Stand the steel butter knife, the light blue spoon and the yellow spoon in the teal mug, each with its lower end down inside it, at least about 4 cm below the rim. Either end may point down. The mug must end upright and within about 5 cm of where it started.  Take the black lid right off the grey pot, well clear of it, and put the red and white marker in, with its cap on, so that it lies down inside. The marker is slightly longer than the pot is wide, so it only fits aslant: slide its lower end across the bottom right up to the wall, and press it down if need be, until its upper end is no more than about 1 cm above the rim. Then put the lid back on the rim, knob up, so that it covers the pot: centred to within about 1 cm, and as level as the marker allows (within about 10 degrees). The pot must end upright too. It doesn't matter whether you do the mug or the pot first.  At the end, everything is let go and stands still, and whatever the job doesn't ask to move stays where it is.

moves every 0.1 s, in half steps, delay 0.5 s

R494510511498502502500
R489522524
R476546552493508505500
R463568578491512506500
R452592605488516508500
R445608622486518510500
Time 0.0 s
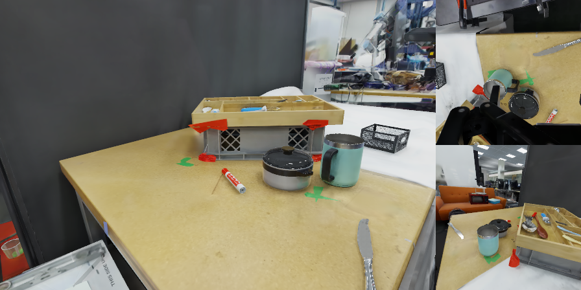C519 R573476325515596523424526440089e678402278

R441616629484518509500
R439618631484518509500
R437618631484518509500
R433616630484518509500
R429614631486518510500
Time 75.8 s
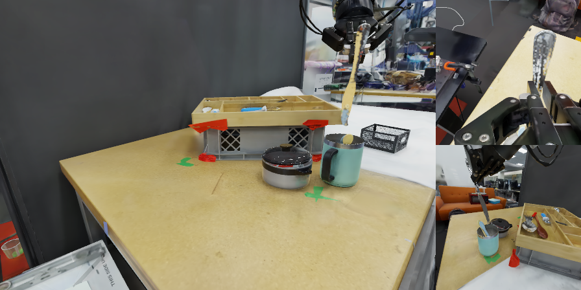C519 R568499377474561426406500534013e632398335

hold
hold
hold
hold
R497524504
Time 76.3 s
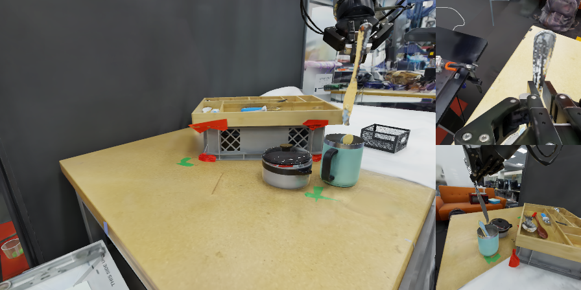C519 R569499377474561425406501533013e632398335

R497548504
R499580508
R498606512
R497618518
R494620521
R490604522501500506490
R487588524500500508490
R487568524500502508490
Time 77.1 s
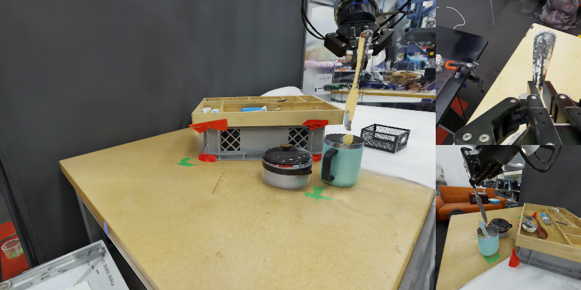C519 R570504376474562426406502534013e631399336

R485552524501502506490
R485544526501502506490
R483540525503500507490
R483532523503500507490
R482526521503500507490
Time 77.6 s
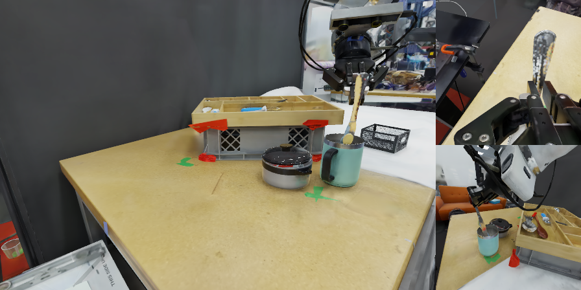C519 R572522377476562425406503533013e624404342

R482520519501502506490
R482516519501502506490
R485514517501502506490
R485514517501500506490
R487514514
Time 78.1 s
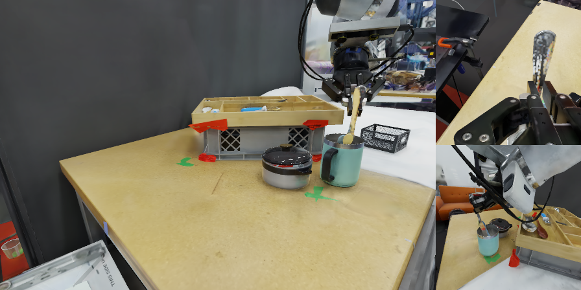C519 R572527378476562425406503533013e622406345

R492512509
R495508505
hold
hold
R500494498
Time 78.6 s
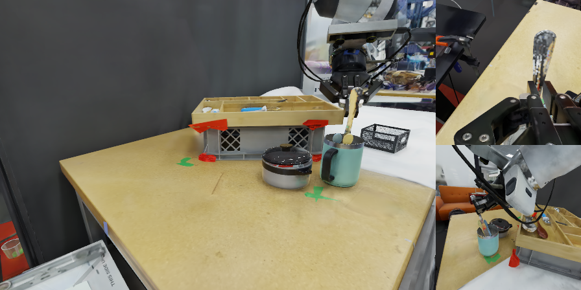C519 R571528380474562426406501533013e621407346

R501494496
R503494496
R503494496
R503494496
R503494496
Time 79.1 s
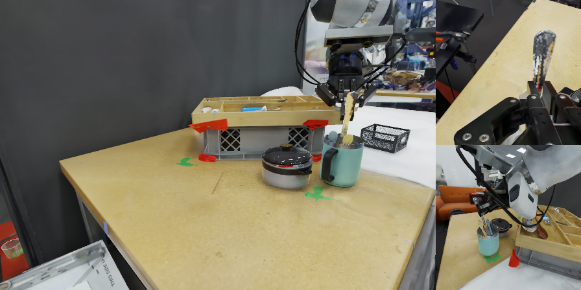C519 R570530381474562426406500533013e619409347

R503494496
R503494496
R503494496
R503496494
R503498494
R503498494
R503500494
R503500496
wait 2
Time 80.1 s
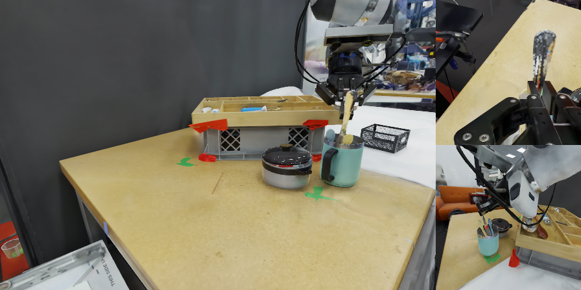C519 R569529381474562426406500533013e619409347

hold
hold
R500500500500500500519
R500500500500500500519
R500500500500500500519
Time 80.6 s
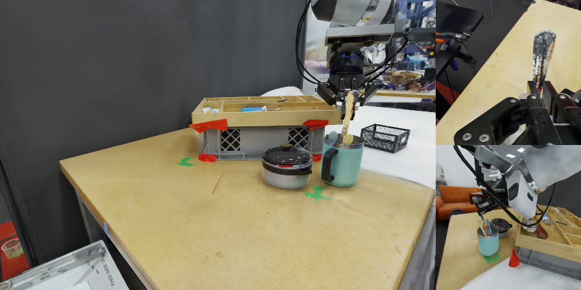C519 R570529381474561426406500533013e620408347

R500500500500500500510
hold
hold
R505488515
R511476529
R517444548511500496500
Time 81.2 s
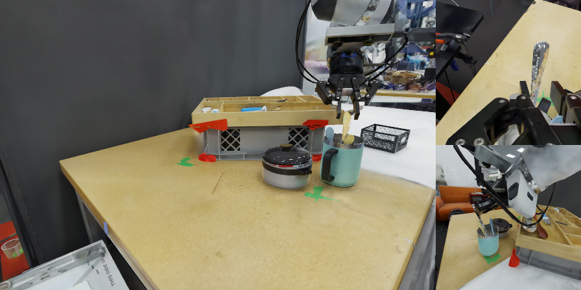C519 R570529381474561425406500533032e620408347

R523418563522500492500
R521394561535500486540
R517382552546502482540
R511392541548502483540
R505408529546502484540
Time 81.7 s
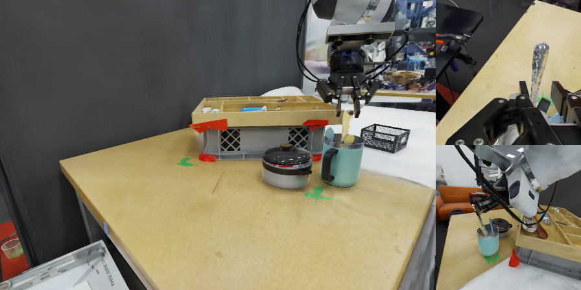C519 R570528382473561426406499533033e621407346

R503438517537502489535
R506464513530502489526
R504490511520502493517
R502506509513502496509
R498514510509502498500
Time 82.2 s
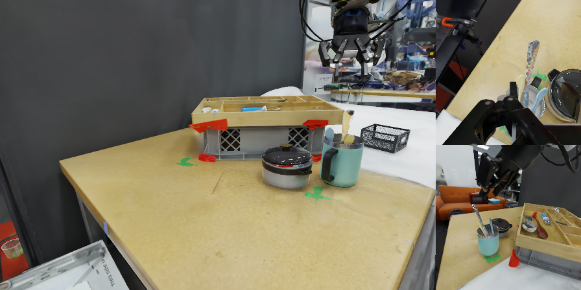C519 R574508392479577440405500533058e631399337

R498516510507502497500
R496514509507502497500
R496510511507502497500
R494508509
R497504506
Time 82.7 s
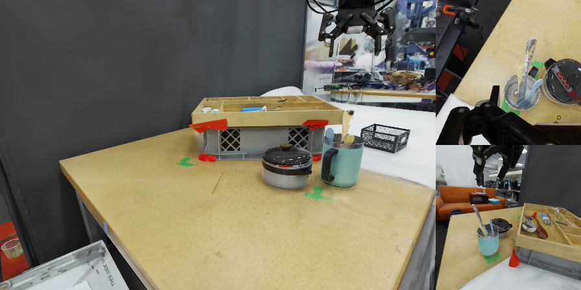C519 R575500393482585450406499533089e639395329

R499502504
hold
hold
hold
hold
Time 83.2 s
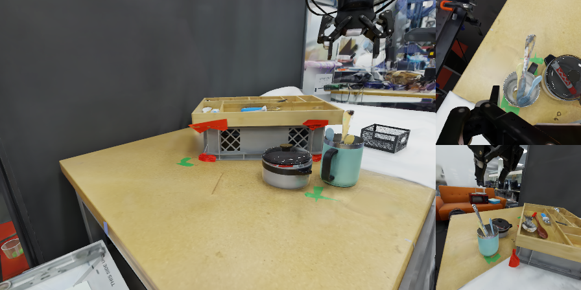C519 R575501394483586453406500534089e639395329

hold
hold
hold
hold
hold
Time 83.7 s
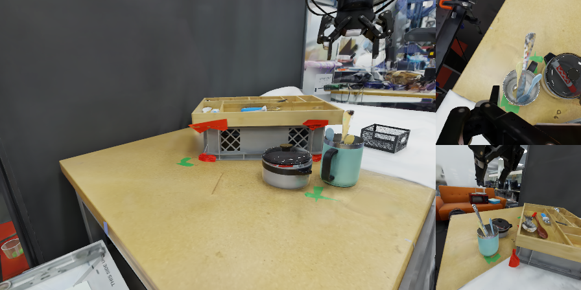C519 R575501394483587453406500534089e639395329

hold
hold
hold
hold
hold
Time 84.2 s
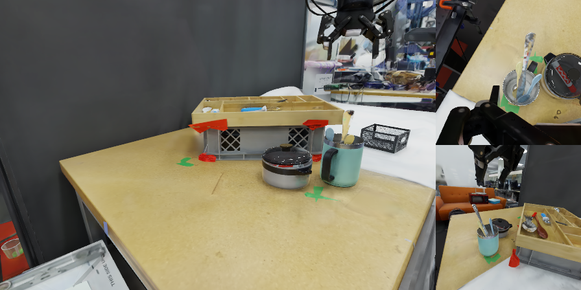C519 R575501394483587453406500534089e639395329

hold
hold
hold
hold
hold
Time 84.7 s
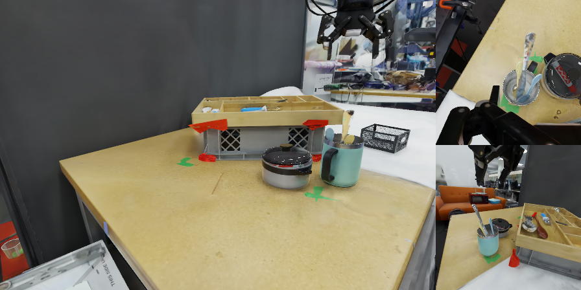C519 R575501394483587453406500534089e639395329

done
